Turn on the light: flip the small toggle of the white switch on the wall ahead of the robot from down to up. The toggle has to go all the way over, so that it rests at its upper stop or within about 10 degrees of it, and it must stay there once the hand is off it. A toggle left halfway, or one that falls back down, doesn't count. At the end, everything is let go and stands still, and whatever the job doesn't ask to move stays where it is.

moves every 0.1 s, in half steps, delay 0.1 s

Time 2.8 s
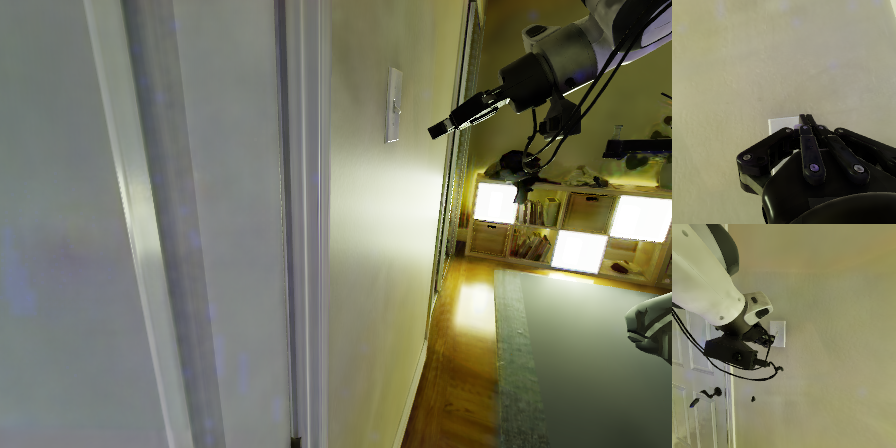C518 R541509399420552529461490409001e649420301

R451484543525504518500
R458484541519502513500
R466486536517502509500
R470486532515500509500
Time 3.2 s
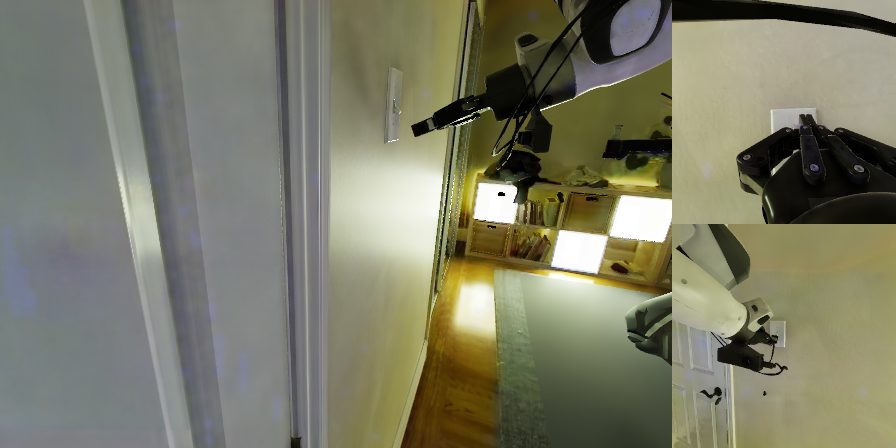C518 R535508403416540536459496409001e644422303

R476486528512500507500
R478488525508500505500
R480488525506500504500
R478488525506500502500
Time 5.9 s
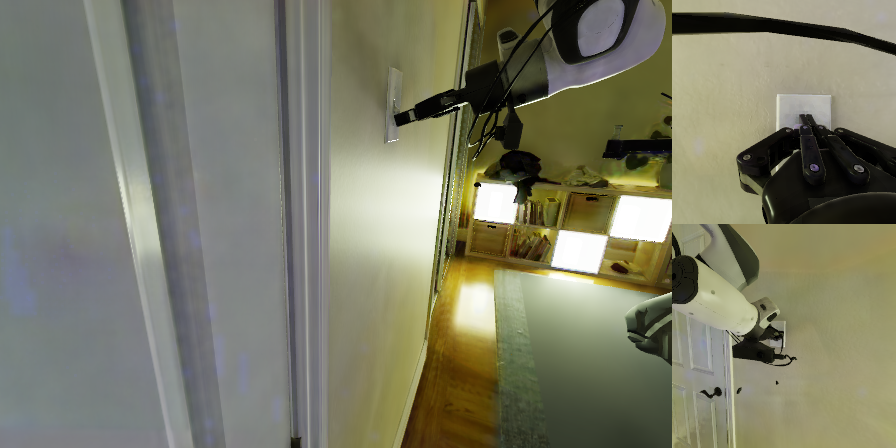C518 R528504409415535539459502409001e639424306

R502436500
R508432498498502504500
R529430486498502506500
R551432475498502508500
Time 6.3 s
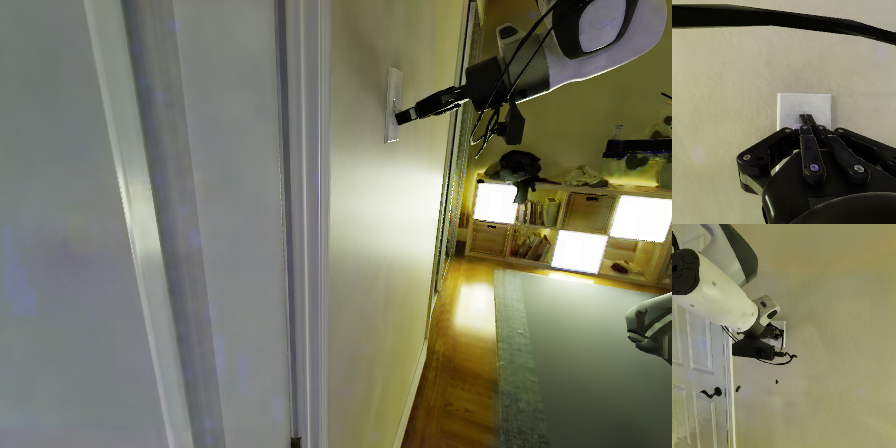C518 R528502409415537539459502409001e640424305

R549442475496502506500
R562462466496502502540
R564472462496500502540
R566486460498500498540
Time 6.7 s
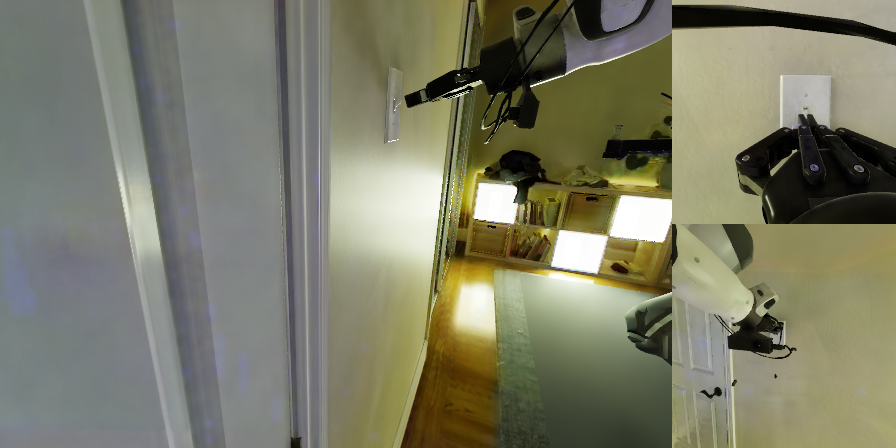C518 R533495408415533540458501409008e645421303

R564494462498498496540
R550496469500498496540
R546496471500498496540
R542498473500498496540
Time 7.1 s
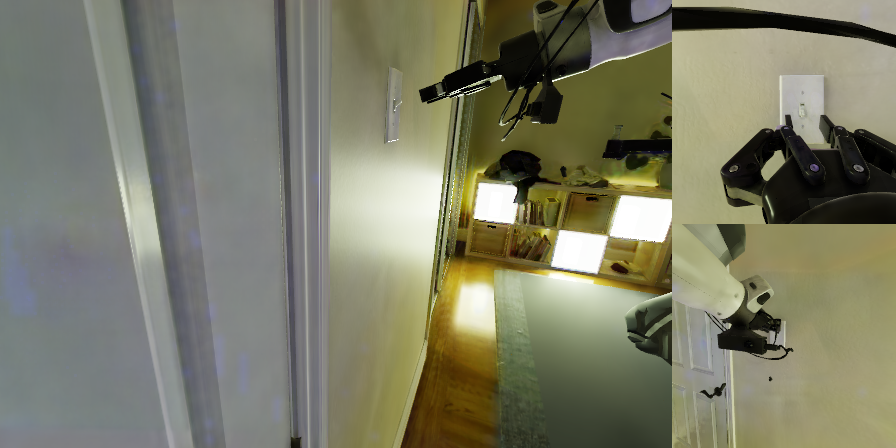C518 R538494405414533540458500409044e651419300

R541498475500498496535
R541498477500498496527
R541496477500500496518
R541496477500500496508
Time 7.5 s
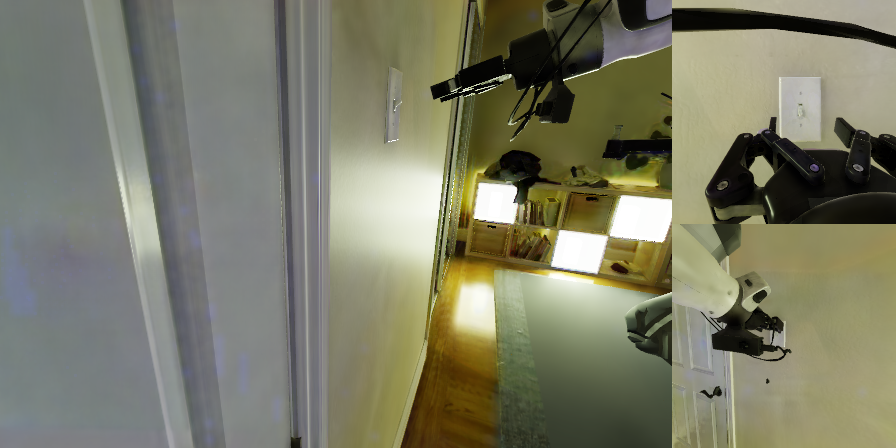C518 R541494404414533540458499409080e654419299

R537496478
R531498480
R527498484
R523500487
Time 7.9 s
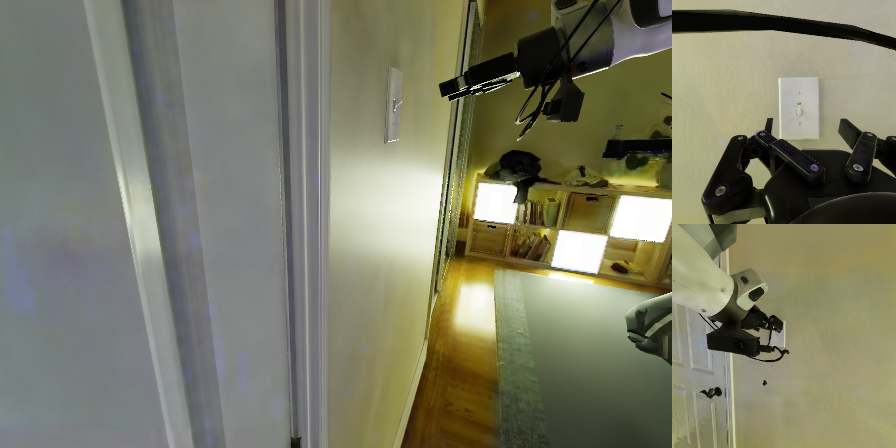C518 R543493403414533540458499409084e656418299

R523500489
R521500489
R519498489
R511496489
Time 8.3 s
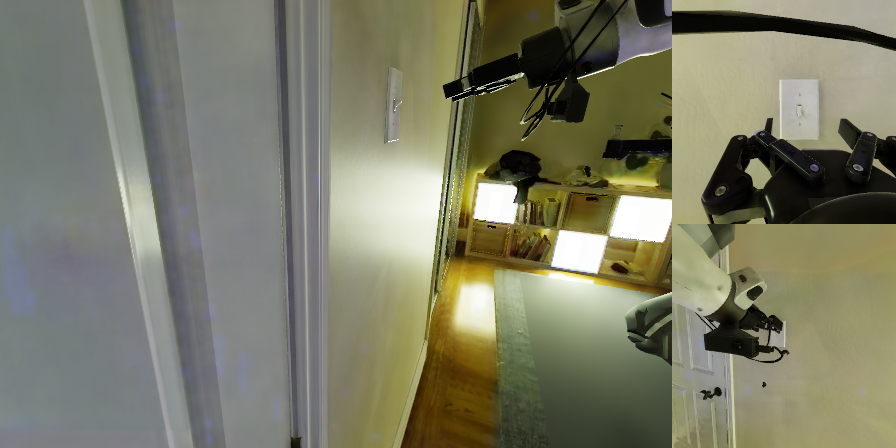C518 R545494402415534540458500409084e658418298

R505496492
R500500494
hold
R496504502
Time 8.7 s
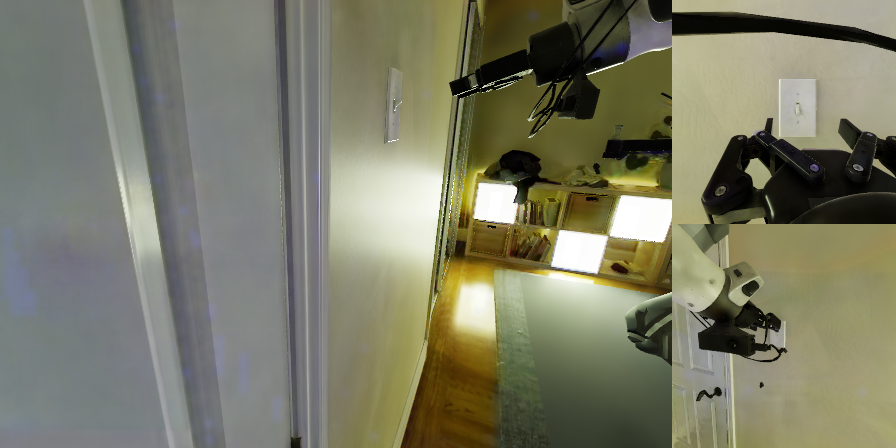C518 R546493401415535540458501409084e660417297

R496504504
R498502504
R496502504
R496502504
R496502504
R496502504
R496502504
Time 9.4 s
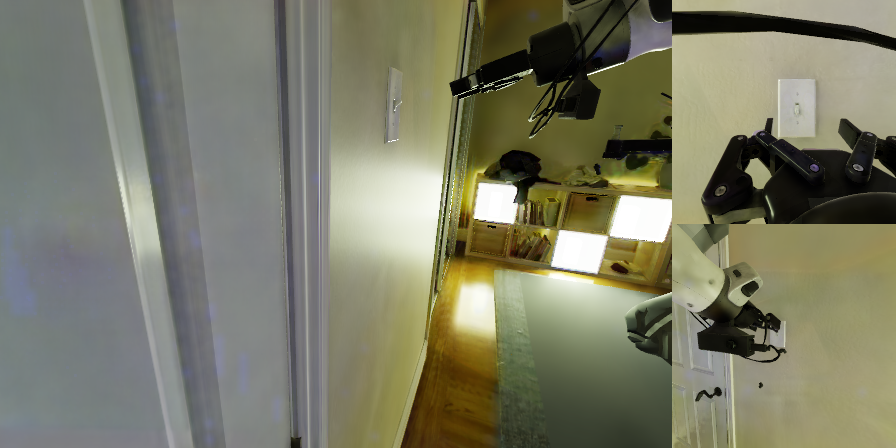C518 R546493401415535539458500409084e660417297

R496502504
R496502504
R496500504
R496498504
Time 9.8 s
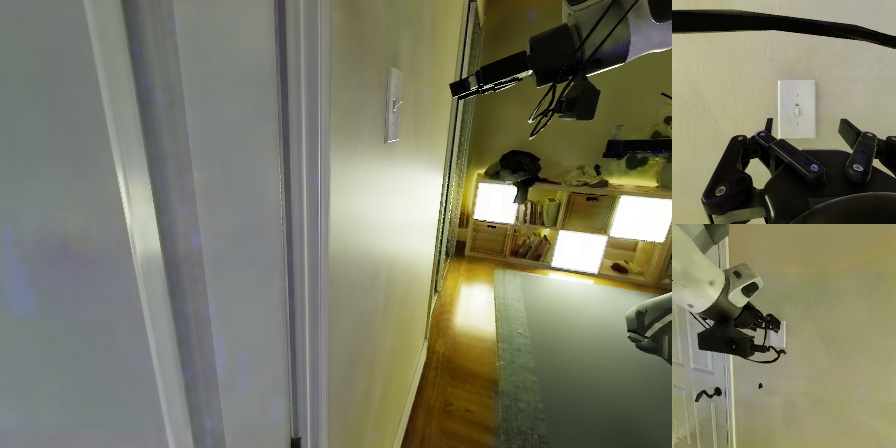C518 R546493401415535539458500409084e660418297

R496498504
R498498502
hold
hold
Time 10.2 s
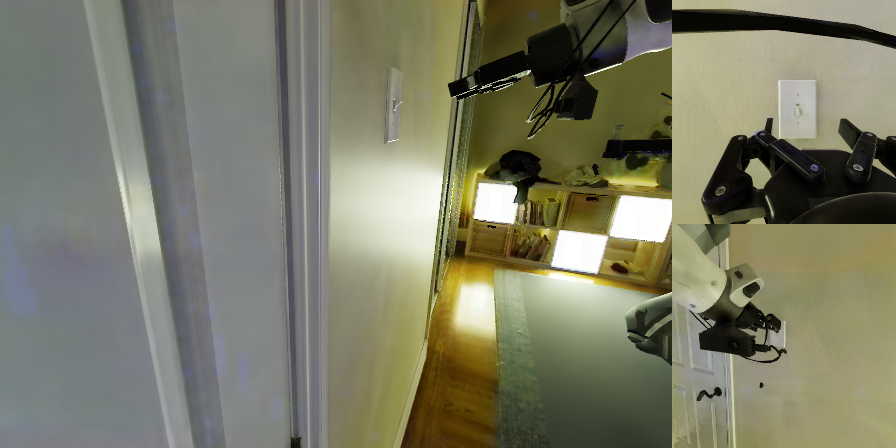C518 R546493401415535539458500409084e659418297

hold
hold
hold
hold
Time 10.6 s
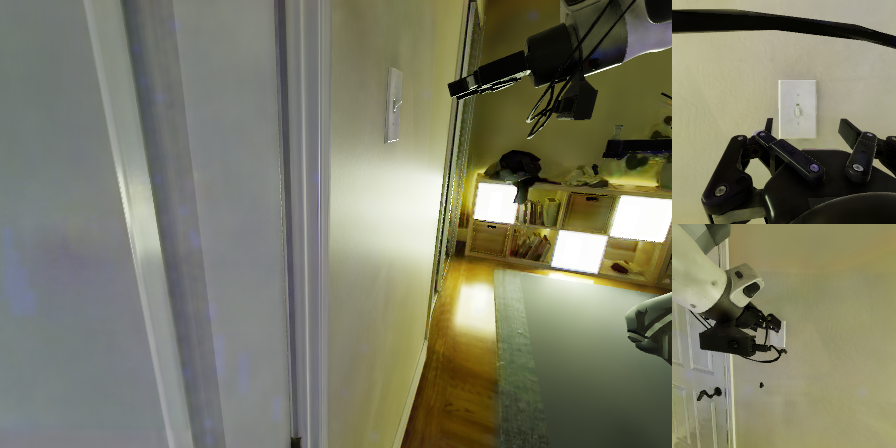C518 R546493401415535539458500409084e659418297

done
